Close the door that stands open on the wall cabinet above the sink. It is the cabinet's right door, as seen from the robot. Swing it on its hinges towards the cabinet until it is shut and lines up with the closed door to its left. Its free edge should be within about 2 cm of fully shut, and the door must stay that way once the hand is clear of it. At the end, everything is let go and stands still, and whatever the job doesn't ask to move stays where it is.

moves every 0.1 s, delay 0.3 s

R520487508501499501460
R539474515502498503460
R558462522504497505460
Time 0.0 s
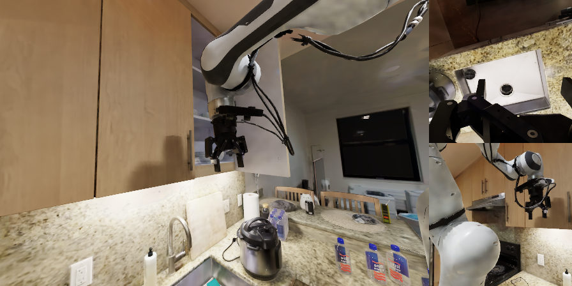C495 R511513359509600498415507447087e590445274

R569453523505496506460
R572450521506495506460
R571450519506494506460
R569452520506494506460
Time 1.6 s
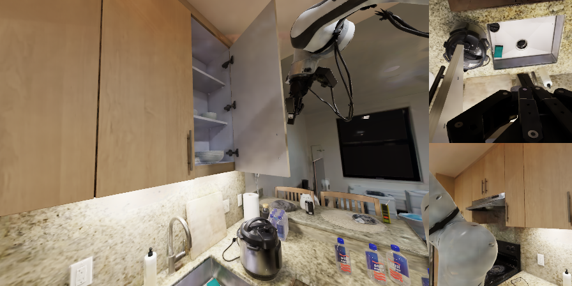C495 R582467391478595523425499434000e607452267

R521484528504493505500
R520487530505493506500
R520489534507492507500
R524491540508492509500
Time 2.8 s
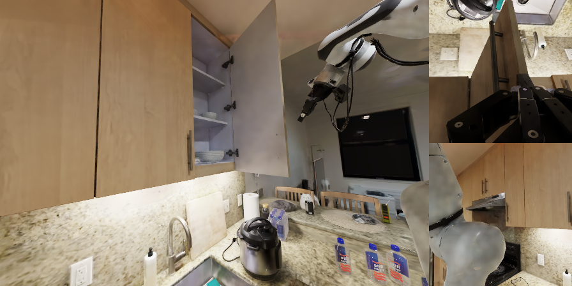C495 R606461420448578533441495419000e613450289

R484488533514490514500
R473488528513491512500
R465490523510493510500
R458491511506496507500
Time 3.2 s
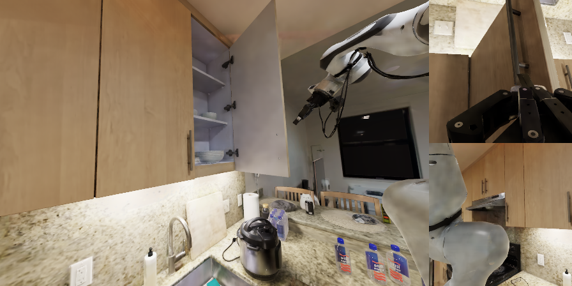C495 R605460431436568536448498414000e617452297

R454494502504497504500
R453495491503500503500
R455497483502502502500
R462499479501504502500
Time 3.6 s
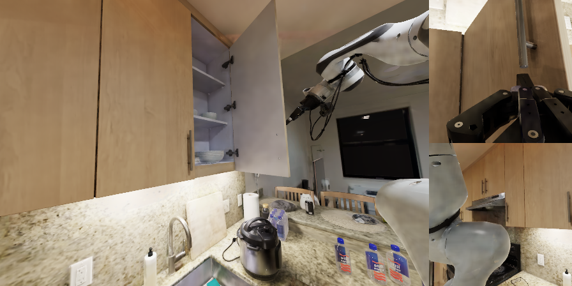C495 R594459436430561536454500411000e618454298

R459500478501504502500
R457500479501505503500
R455500479500505503500
R463501482500504503500
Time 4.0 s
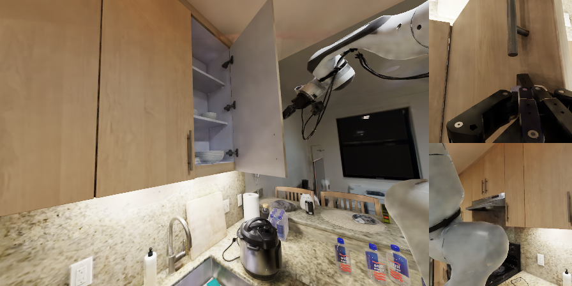C495 R583458432431561538453502412000e616452292

R463501483500504503500
R462501485501504502500
R458501484501505502500
R466501486501504501500
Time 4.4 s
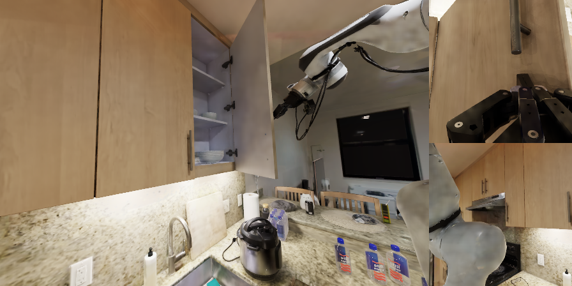C495 R570458427431561540450501413000e614451285

R464501488500504501500
R463501490500505501500
R459501492501506501500
R467501493501505500500
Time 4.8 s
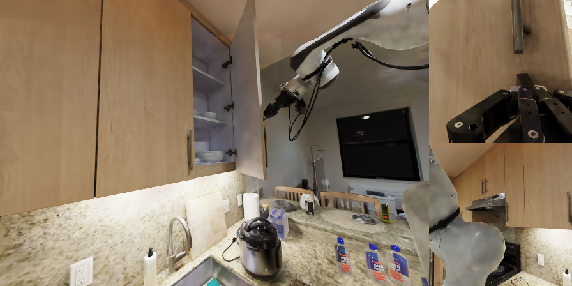C495 R556458423432560542448500415000e613451280

R465502495501505500500
R464501498500505500500
R460502500500506500500
R468502502500505499500
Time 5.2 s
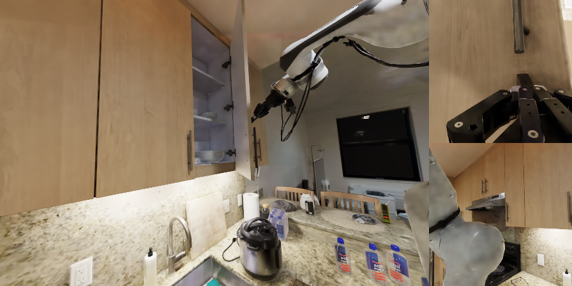C495 R543458421433559544445500416000e611450279

R466503506500505499500
R464502509500506499500
R459501511501506499500
R465501511501505499500
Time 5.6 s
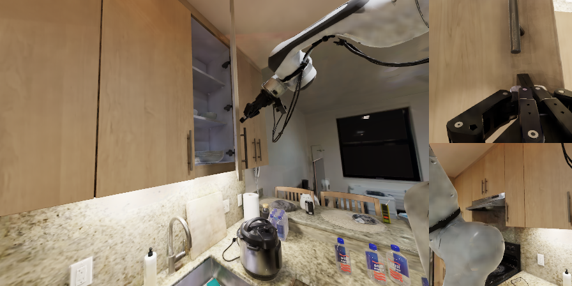C495 R533457421434559546443500418000e608449279

R464501514500505500500
R463500517500506500500
R458497519500506500500
R463495518501505500500
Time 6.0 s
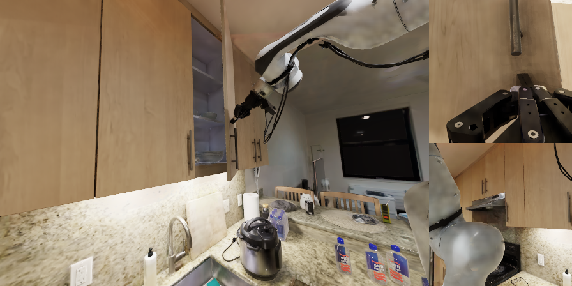C495 R521458422436559548440501420000e603447282

R462494521501505500500
R461494525501505500500
R458493528501505501500
R464493525501504501500
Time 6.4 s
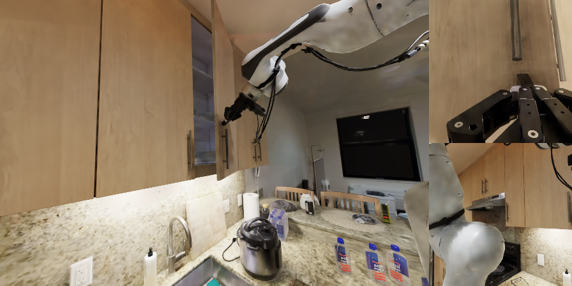C495 R510460425438560551437501422000e597445286

R462493528500504501500
R461493530500505501500
R462492530500505501500
R464492530501504501500
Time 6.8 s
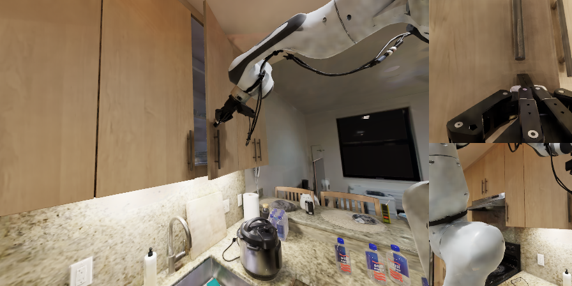C495 R500460430440560553435501424000e589444292

R466492529501504501500
R479489519501503502540
R490486510501502502540
R503478497501502502540
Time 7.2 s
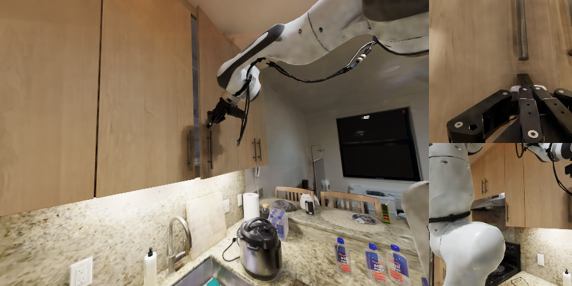C495 R491460437442561554432501426000e581444298

R513472487500501502540
R525463475500501502540
R535458464499500501540
R540456458499500500540
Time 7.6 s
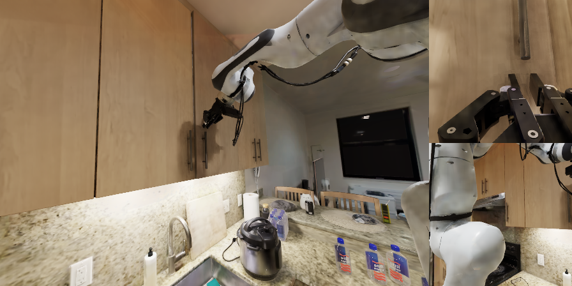C495 R487458440442560556431502427025e578444300

R542458455498500500540
R531474465498500499533
R519489477498500499524
R508502488498501499516
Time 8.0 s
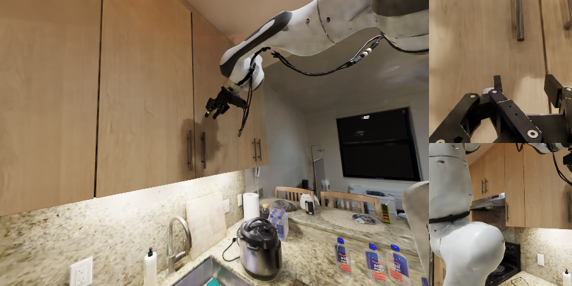C495 R496445433442558557431501428059e584444295

R503507494498501499507
R501508496
R502505497
R503502497
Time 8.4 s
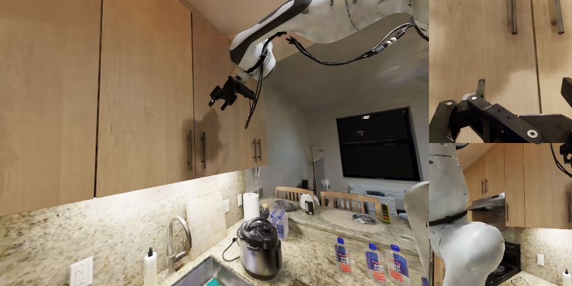C495 R501439426441558556432501427088e590444290

R503500497
R503500497
R502500497
R501500498
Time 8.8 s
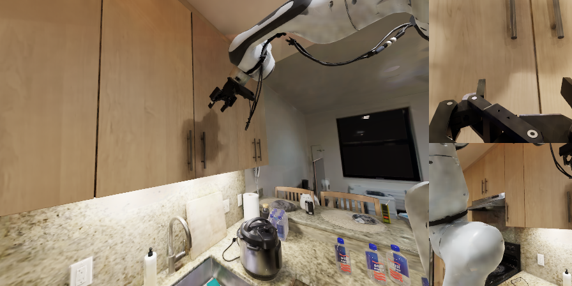C495 R501440426442559556431500428087e590444290

hold
hold
hold
hold
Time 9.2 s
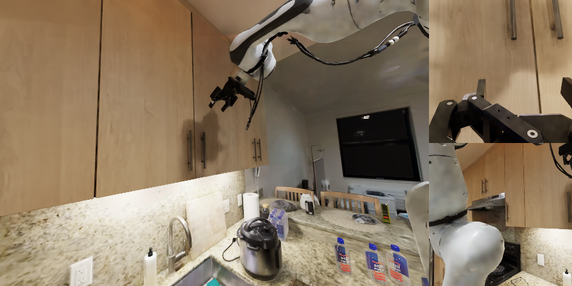C495 R502440426442559556431500428087e590444289

hold
hold
hold
hold
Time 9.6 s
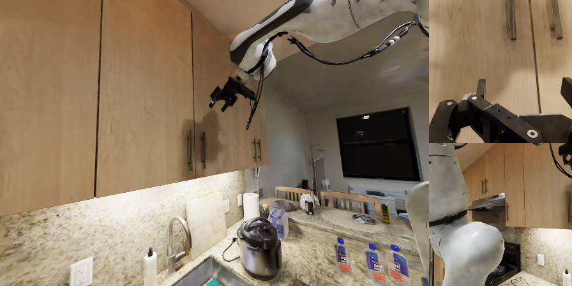C495 R502440425442559556431500428087e590444289

hold
hold
hold
hold
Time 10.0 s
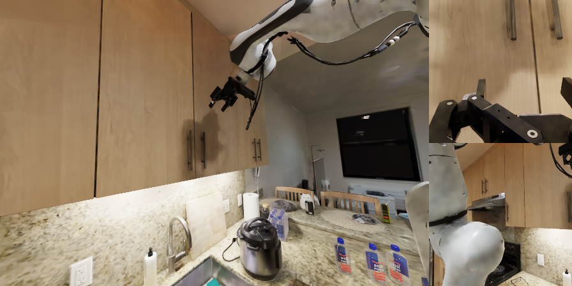C495 R502440425442559556431500428087e590444289

hold
hold
hold
hold
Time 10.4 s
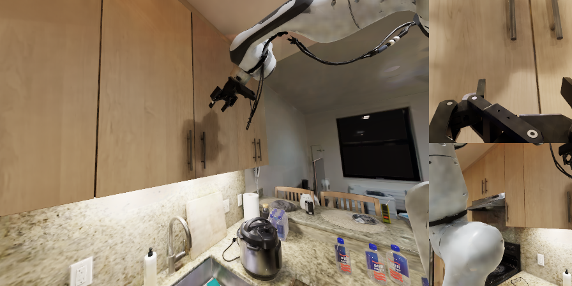C495 R502440425442559556431500428087e590444289

done
